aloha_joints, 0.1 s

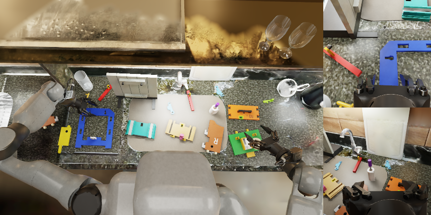R joints 41 -54 -66 124 56 -33 -51, 297 -440 230, 74 33 -59, 40 -92 -3, 89. L joints 137 25 -75 -77 -40 -11 59, 446 359 22, 0 -50 -86, -100 1 0, 60. Camera 50 -5 1217, 33 -1 -94, 1 -100 1
[2.396, 0.441, -1.302, -1.344, -0.699, -0.191, 1.023, 0.67, 0.719, -0.943, -1.149, 2.167, 0.977, -0.581, -0.894, 1.00]

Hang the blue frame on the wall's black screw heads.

[2.410, 0.447, -1.300, -1.337, -0.701, -0.197, 1.014, 0.66, 0.719, -0.943, -1.149, 2.167, 0.977, -0.581, -0.894, 1.00]
